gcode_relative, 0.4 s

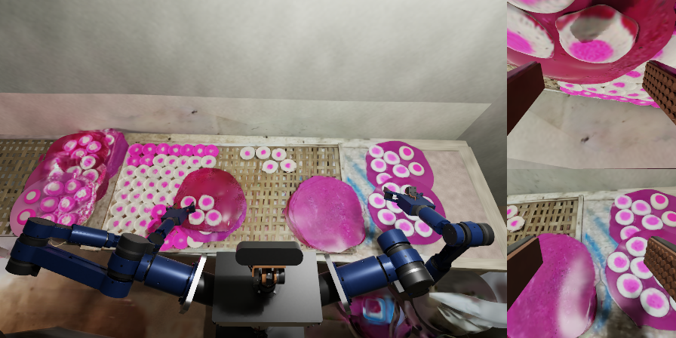R 318 -506 354, 76 3 -65, -2 -100 -7, 75. L 379 365 74, 74 -11 -66, 0 99 -16, 75. Camera -188 32 1352, 51 0 -86, 1 -100 0

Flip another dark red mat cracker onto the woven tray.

T2 G91 G1 X12.1 Y-3.0 Z-18.0 A-0.1 B0.6 C-0.1 S75.4
